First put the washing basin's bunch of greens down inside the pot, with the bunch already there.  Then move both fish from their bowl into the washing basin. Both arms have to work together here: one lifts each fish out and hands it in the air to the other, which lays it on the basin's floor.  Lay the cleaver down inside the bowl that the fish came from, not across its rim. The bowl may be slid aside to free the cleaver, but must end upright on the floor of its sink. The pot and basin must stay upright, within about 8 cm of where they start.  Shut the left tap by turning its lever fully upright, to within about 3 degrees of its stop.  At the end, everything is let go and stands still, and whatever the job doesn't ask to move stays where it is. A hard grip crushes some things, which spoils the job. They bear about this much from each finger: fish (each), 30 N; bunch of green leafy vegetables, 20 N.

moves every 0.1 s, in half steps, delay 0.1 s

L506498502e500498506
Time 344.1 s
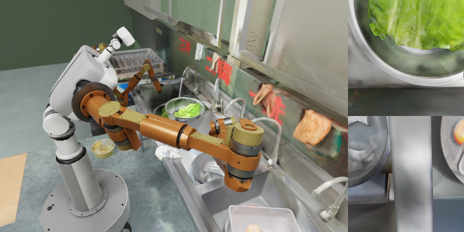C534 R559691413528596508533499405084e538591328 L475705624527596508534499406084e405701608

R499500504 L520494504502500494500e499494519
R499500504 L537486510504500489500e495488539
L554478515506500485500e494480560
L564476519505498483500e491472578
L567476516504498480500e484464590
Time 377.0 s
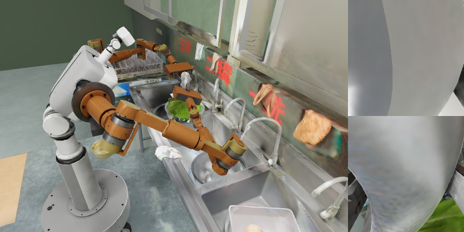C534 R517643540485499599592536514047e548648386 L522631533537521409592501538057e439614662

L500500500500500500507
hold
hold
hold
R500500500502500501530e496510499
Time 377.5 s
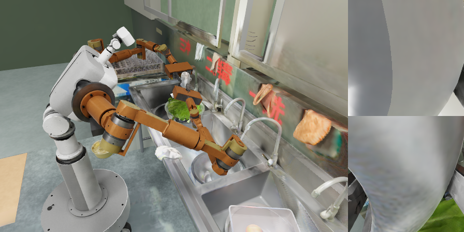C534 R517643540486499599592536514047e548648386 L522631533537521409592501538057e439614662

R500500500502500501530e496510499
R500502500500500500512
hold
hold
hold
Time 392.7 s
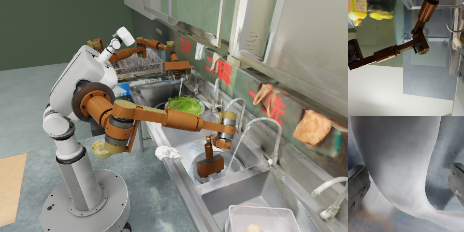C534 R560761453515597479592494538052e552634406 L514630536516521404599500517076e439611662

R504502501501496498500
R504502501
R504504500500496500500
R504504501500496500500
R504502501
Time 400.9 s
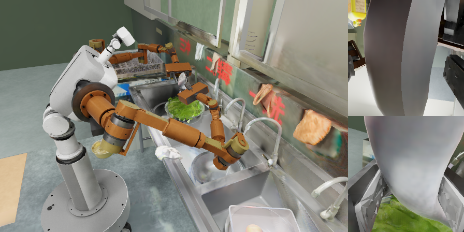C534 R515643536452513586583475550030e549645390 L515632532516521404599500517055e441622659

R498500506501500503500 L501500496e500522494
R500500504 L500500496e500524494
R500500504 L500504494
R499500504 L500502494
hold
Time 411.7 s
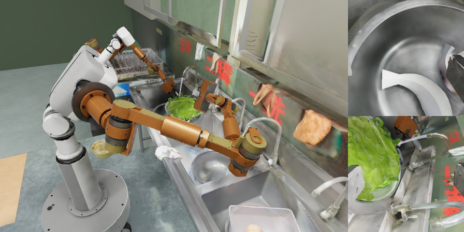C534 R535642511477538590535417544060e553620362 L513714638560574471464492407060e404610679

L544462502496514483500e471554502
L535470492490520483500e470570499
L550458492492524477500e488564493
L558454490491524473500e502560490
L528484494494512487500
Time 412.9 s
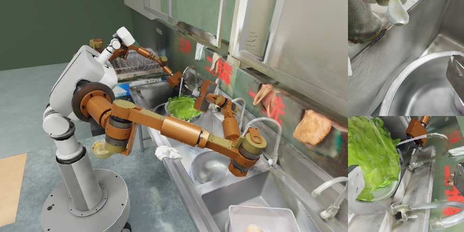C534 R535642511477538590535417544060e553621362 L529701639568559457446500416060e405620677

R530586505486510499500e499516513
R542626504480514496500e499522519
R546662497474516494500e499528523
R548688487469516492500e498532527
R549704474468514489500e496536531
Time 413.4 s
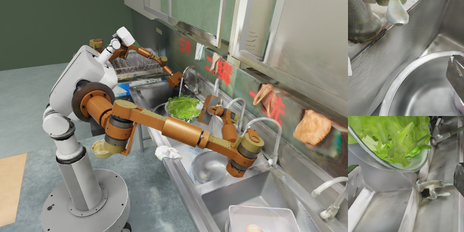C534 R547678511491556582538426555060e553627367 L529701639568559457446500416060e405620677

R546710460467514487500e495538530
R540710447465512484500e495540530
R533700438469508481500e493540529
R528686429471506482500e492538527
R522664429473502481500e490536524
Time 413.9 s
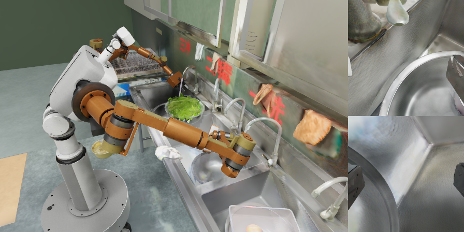C534 R557727498507577564536438570060e552635373 L529701639568559457446500416060e405620677

R517636434477500482500e491532522
R512606442482498486500e493526519
R509576456487498490500e495520513
R503544475491498494500e496512509
R499516491e499504504
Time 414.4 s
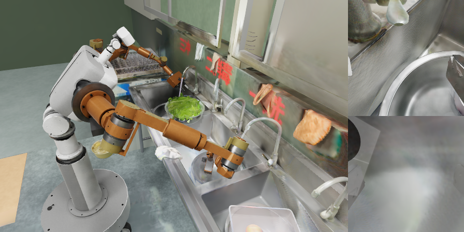C534 R562757482518585549528448581060e550642378 L529701639568559457446500416060e405620677

hold
hold
hold
hold
R497500512500500500481
R495500524501500498481
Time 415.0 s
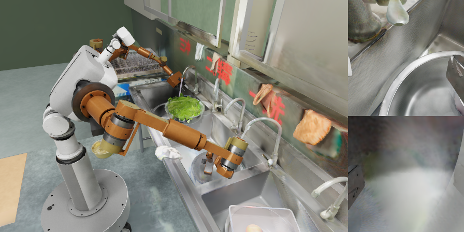C534 R561757483518585549527448581048e550643380 L529701639568559457446500416060e405620677

R493500529500500500493
R492500527
R492500527
R491500529
R494500521
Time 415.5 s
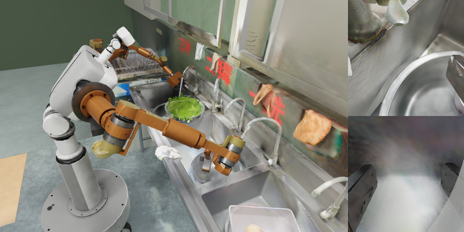C534 R559758489517586549528448581042e549645385 L529701639568559457446500416060e405620677

R494500521
R494500526
R493500529
R491500529
R491500529
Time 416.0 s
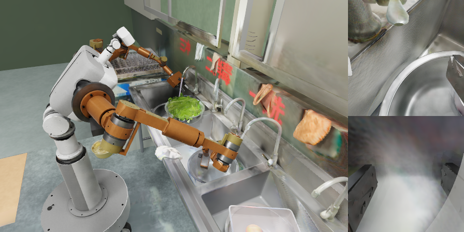C534 R557758496517586549528448581042e548647390 L529701639568559457446500416060e405620677

R491500529
R494500521
R494500521
R494500526
R493500529
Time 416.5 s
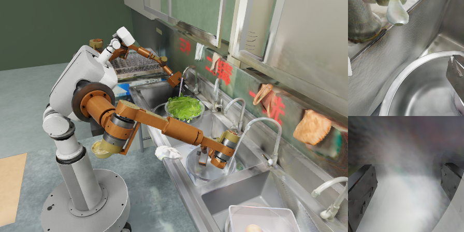C534 R556758502517586549528448581042e547649396 L529701639568559457446500416060e405620677

R492500527
R492500527
R491500529
R494500521
R494500521
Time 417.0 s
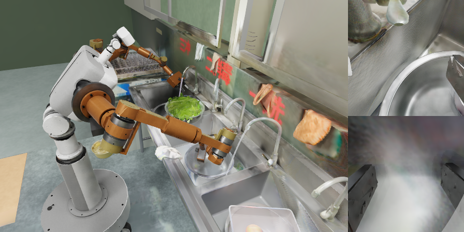C534 R554758509517585549528448581042e546650401 L529701639568559457446500416060e405620677

R494500526
R491500529
R491500529
R492500527
R492500527
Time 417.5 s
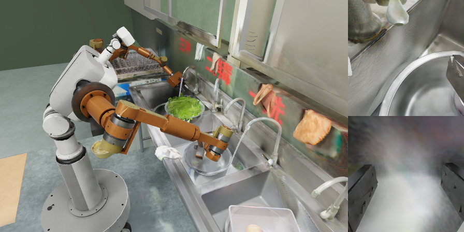C534 R553758516518585549528448581042e545650406 L529701639568559457446500416060e405620677

R494500521
R507472471
R520446422
R519428409
R506422414
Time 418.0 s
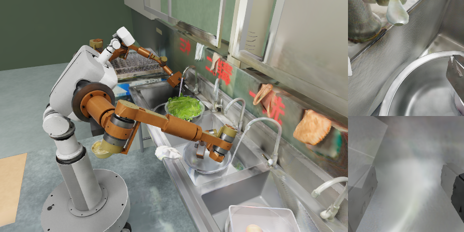C534 R554750509517585549528448581042e547646401 L529701639568559457446500416060e405620677

R501452453
R503488486
hold
hold
hold
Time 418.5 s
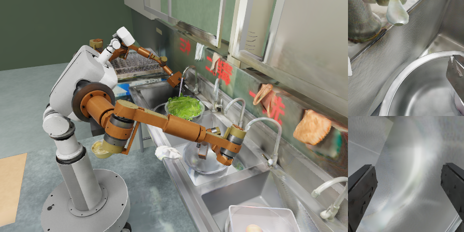C534 R555741501518585549528448581042e552637391 L529701639568559457446500416060e405620677

R495498485494496498500e504488500
R483494446475486497500e514456503
R473486395454476497500e524420510
R474472352441472496500e527392508
R481460325437472497500e522386504
R490454335444476500500e515398500
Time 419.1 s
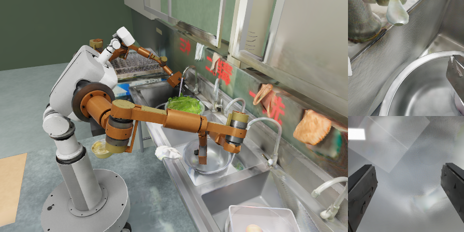C534 R548738469513598513508486599042e556622392 L529701639568559457446500416060e405620677

R498464390463484501500e507432498
R502482458486494499500e503472499
R503494493
hold
hold
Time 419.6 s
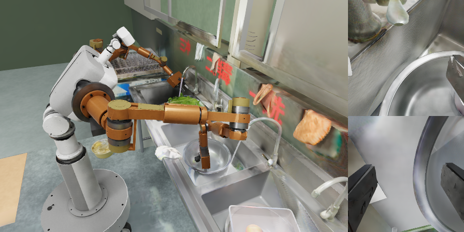C534 R547733455513599497501503600042e557612394 L529701639568559457446500416060e405620677

hold
R495522479489496500500e498508516
R487566428463488501500e492530557
R480598381437480501500e481554602
R482594366425474499500e469568623
R492564389432474497500e463566616
R495532436456482498500e469544578
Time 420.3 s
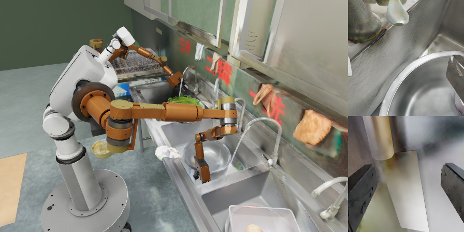C534 R545752428518585451485552584042e553621412 L529701639568559457446500416060e405620677

R498510478484492498500e486518531
hold
hold
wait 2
R503510493e500506496
R511530478e501520487
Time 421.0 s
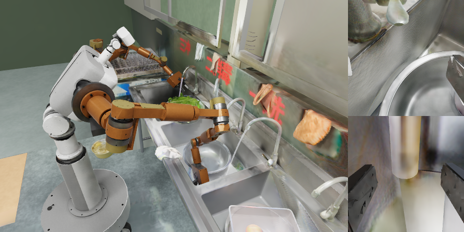C534 R545753426521581446482558580042e550627419 L529701639568559457446500416060e405620677

R515534474e500522485
R505518483e499512491
R500504496
hold
hold
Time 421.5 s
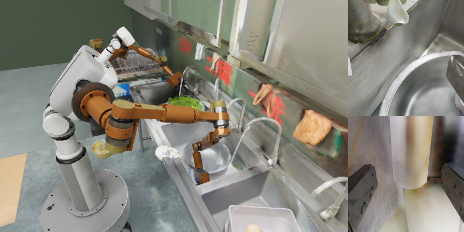C534 R546757422521581445483558580042e550629418 L529701639568559457446500416060e405620677

hold
R498502499499502502490
R496502499499502502490
R494502498
R494504498
R496504499
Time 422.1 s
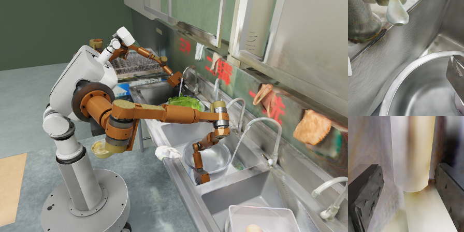C534 R546758421520581445483558579033e550629418 L529701639568559457446500416060e405620677

R496502499
hold
R498504499
R499506497
R499504497
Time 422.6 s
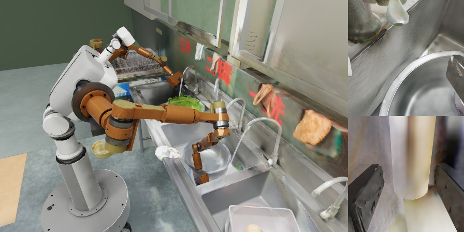C534 R545759421520581445483558579033e550630417 L529701639568559457446500416060e405620677

R499504497
hold
R501504498
R501504498
hold
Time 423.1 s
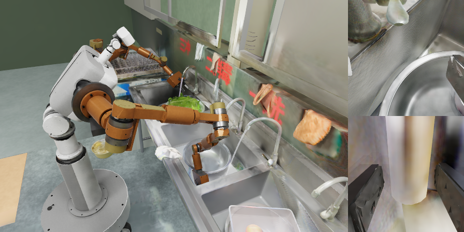C534 R545760420520581445483558580033e550631417 L529701639568559457446500416060e405620677

hold
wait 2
R501502498500502500495
R501502498500502500495
R501504498500500500495
R501502498500500500495
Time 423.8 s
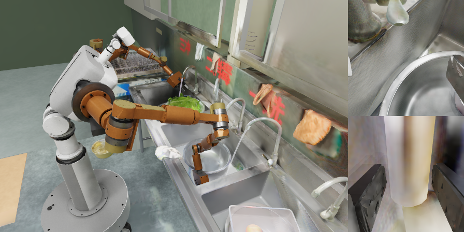C534 R545760420520581445483558580028e550631417 L529701639568559457446500416060e405620677

R501502498500500500495
R501502498502500501495
R500502500502500501495
R500500500500500500507
hold
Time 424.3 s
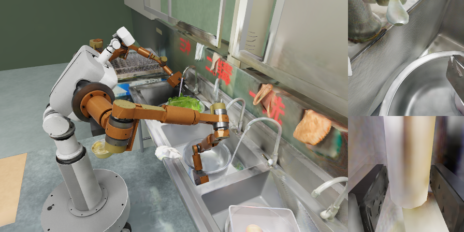C534 R545760420520581445483558580027e550631417 L529701639568559457446500416060e405620677

hold
R500502500500502500490
hold
hold
hold
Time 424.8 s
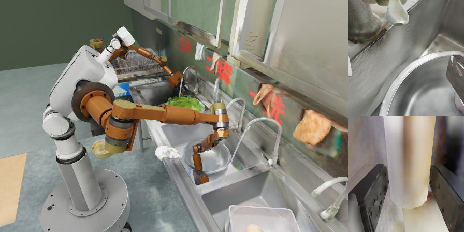C534 R545760420519581445484558580027e550630417 L529701639568559457446500416060e405620677

hold
R502476512
R504452523
R509426538502500501490
R513412550
R517408554508500501490
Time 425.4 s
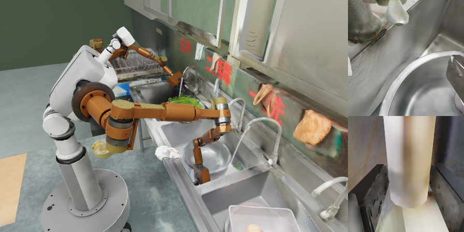C534 R546750425519582446483557580027e551623417 L529701639568559457446500416060e405620677

R519412555513500505490
R520422549511500504490
R518434542510500502490
R508464523
R504488506
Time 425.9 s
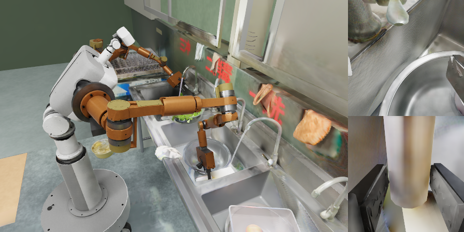C534 R550730438517587454481548585027e554608415 L529701639568559457446500416060e405620677

hold
hold
hold
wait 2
R500504517502498501490e498508506
R500514560507490503490e493528517
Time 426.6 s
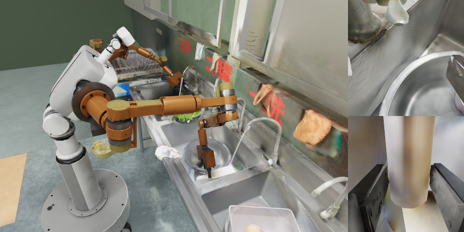C534 R550730439516587454481548585026e553610416 L529701639568559457446500416060e405620677

R500524610515482506490e487552527
R495530644519476507490e481570538
R492532652519476507490e473582541
R489530642519480507490e469584540
R489526614514486508490e470574533
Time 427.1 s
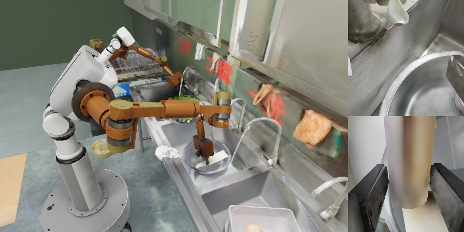C534 R550737474518594472461533586026e549623422 L529701639568559457446500416060e405620677

R489522582508490507490e472560528
R492514546505496504490e481538516
R497506518e493514506
R499502504
hold
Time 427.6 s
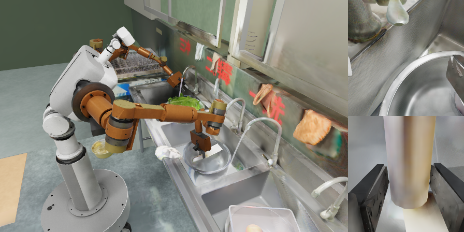C534 R548741485516596477456528585026e544635428 L529701639568559457446500416060e405620677

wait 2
R500520504e491516505
R498560510e477546515
R494570509e473552515
R493538502e484528507
R496510499
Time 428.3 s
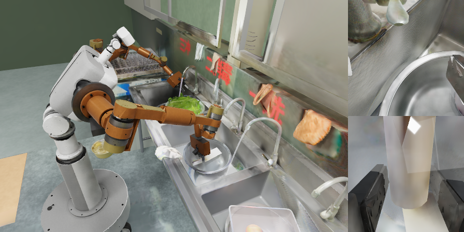C534 R547751486516596477456528585027e541641429 L529701639568559457446500416060e405620677

hold
hold
hold
R500500500500500500530
R500500500500500500530
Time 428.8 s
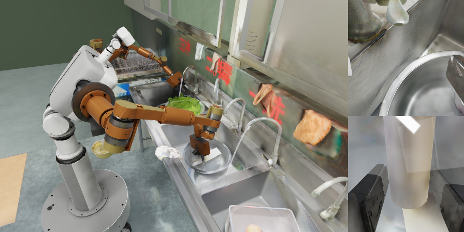C534 R547751487516596477456528585042e541641429 L529701639568559457446500416060e405620677

R500500500500500500514
hold
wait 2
R498470499
R496440499
R499416480
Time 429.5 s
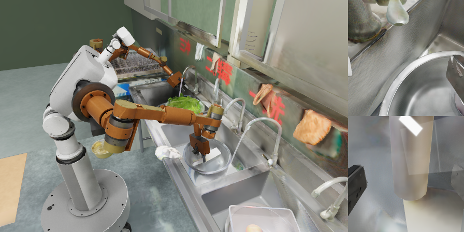C534 R547745487516596477456528585056e543637426 L529701639568559457446500416060e405620677

R504404458
R511406440
R512412432
R512414425
R513412428
